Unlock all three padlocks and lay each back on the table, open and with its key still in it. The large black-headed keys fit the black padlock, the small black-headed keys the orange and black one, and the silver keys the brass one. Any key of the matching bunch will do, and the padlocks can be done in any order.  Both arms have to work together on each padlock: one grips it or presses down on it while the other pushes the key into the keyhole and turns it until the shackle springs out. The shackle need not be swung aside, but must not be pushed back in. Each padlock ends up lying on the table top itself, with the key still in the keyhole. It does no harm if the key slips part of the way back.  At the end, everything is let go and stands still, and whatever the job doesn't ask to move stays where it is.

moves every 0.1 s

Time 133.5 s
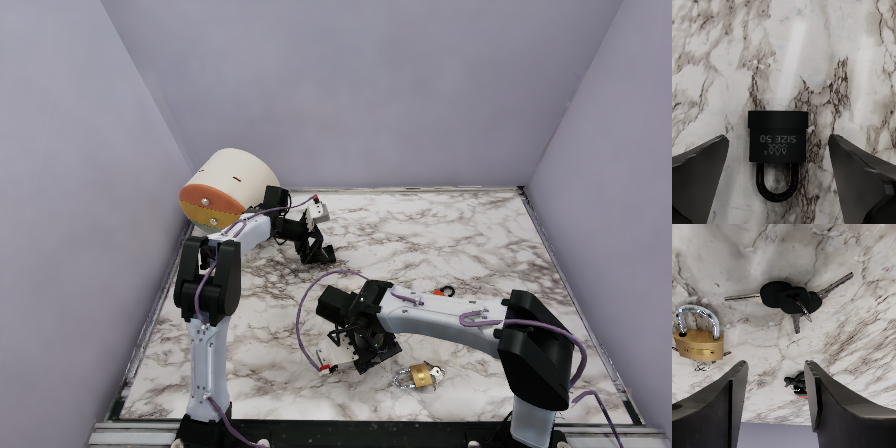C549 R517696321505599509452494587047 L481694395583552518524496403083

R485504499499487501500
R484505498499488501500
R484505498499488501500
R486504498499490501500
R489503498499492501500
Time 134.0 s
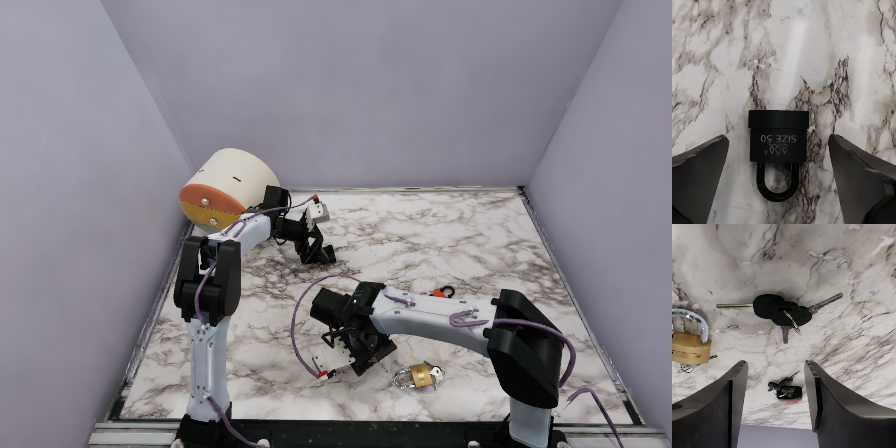C549 R515697321505599509444495582047 L481694395583552518524496403083

R491502497499494502500
R493501497499496502500
R493501496499497502500
R494501496499497502500
R494501496500497502500
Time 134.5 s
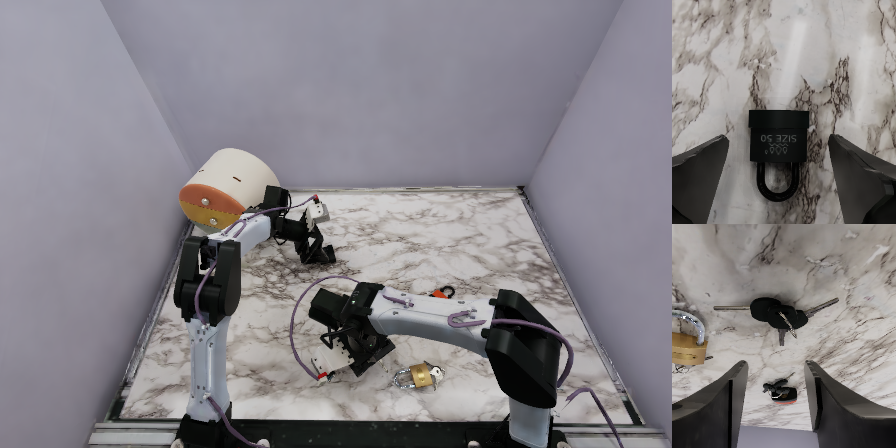C549 R514698321504599509441495581047 L481694395583553518524496403083

R496501497
R498501498
hold
R502501499
R502501499
R502501498
R503501498
R502501498
R502501499
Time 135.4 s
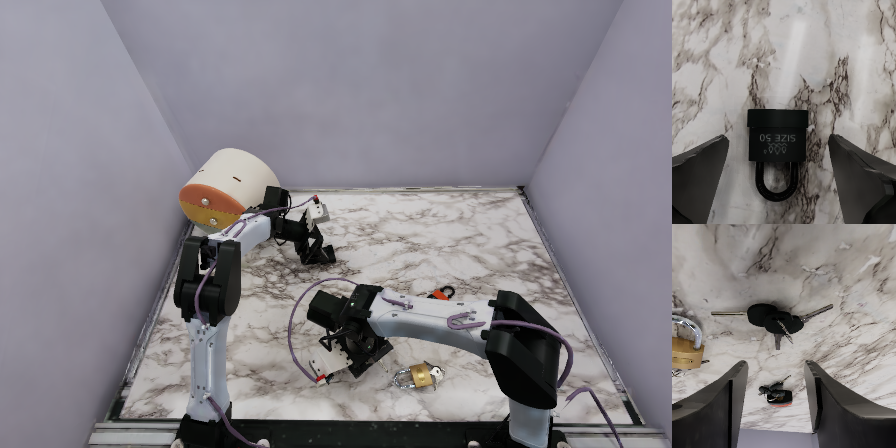C549 R512698321503599510439494579047 L481695395583553518524496403083

R502500499
R502500499
hold
hold
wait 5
R499505501500500501491 L501504500501500500493
